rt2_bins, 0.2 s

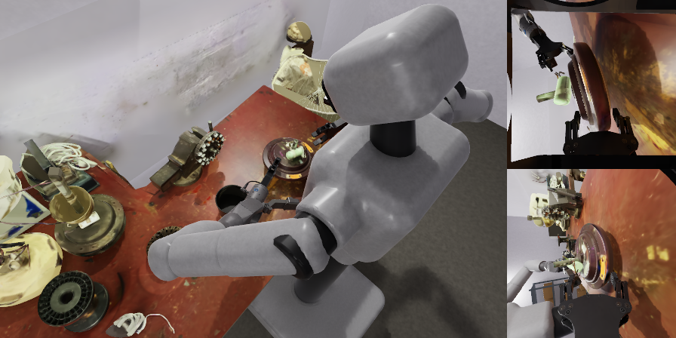R 291 -281 89, 34 88 -34, 0 -36 -93, 72. L 324 -95 59, 35 -89 -28, 6 32 -94, 65. Camera -69 397 975, 40 -39 -83, -71 -71 -1

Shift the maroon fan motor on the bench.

0 128 128 128 128 128 128 0 128 130 127 125 128 128 32
